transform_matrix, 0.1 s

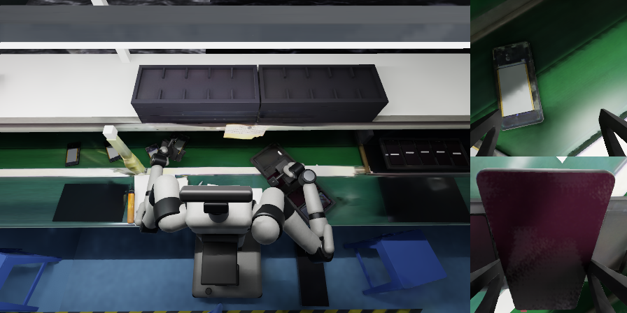R 291 -296 156, 15 3 -99, 78 61 14, 77. L 475 267 111, 57 -33 -76, -55 -83 -5, 89. Camera -199 -39 1317, 46 -1 -89, -1 -100 1
right matrix: -0.607 0.781 0.149 0.291 0.792 0.610 0.031 -0.296 -0.067 0.136 -0.988 0.156; gripper: 0.077
left matrix: 0.612 -0.551 0.567 0.475 -0.447 -0.833 -0.327 0.267 0.653 -0.053 -0.756 0.111; gripper: 0.089

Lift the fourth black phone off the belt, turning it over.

right matrix: -0.608 0.785 0.121 0.288 0.787 0.616 -0.044 -0.313 -0.109 0.069 -0.992 0.143; gripper: 0.064
left matrix: 0.703 -0.466 0.538 0.492 -0.391 -0.884 -0.255 0.293 0.595 -0.031 -0.803 0.091; gripper: 0.090
